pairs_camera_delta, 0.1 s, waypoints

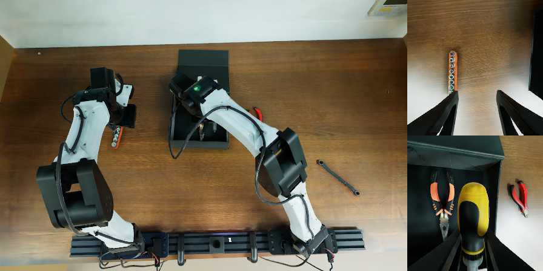R 35 -68 874, 25 5 97, 97 -7 -24, 26. L -248 -51 870, 3 12 99, 100 7 -4, 50. Camera 914, -1 -35 -94

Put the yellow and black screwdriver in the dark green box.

R: position x=+3 y=-15 z=-10 rotation rx=+3.2 ry=+0.5 rz=+0.9 grip=-26 | L: position x=-26 y=+14 z=+8 rotation rx=+0.3 ry=+0.5 rz=+1.1 grip=+1
